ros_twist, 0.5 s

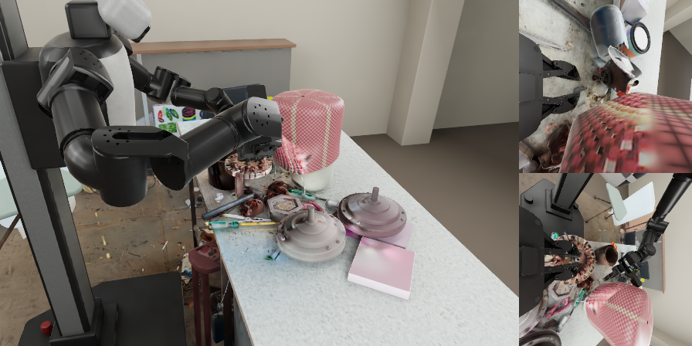R 400 -129 224, 1 76 -65, 100 -1 -1, 12. L 545 175 30, 57 4 -82, 11 -99 2, 30. Camera 197 -1088 720, 21 85 -49, 97 -23 2

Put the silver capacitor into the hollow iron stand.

right_twist: {linear: {x: 0.000, y: 0.000, z: 0.000}, angular: {x: 0.00, y: 0.00, z: 0.00}}
right_gripper: {position: 0.000}
left_twist: {linear: {x: 0.018, y: -0.003, z: -0.028}, angular: {x: -0.02, y: -0.01, z: 0.03}}
left_gripper: {position: 0.000}
